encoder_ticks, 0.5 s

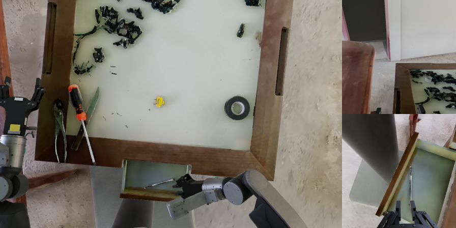R joints -42 61 -4 -124 -5 3 61, 117 -158 32, -17 58 -80, 97 22 -6, 16. L joints 21 9 0 -120 -7 23 -6, 472 216 188, 96 -14 -25, -14 -99 0, 70. Camera 379 -132 965, -3 -3 -100, -9 -100 3
1570,2746,2001,639,1996,2086,2739,16,2285,2151,2045,679,1967,2311,1983,70

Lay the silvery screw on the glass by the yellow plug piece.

1777,2732,1809,692,1950,2107,2766,16,2285,2151,2045,679,1967,2311,1983,70
